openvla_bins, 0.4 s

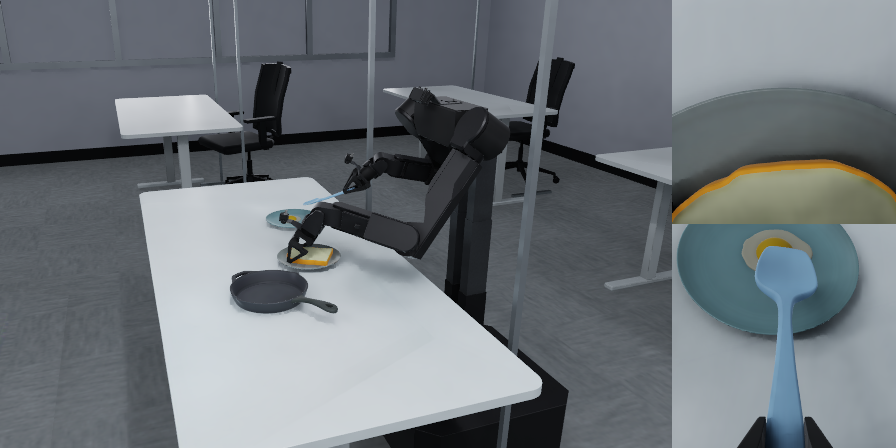R 38 -127 2301, -76 59 29, 0 -45 89, 16. L -136 96 1996, -52 77 38, 18 -34 92, 99. Camera 796, 0 -94 -34

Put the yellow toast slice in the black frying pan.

128 128 128 128 128 128 0 128 129 127 128 128 128 254
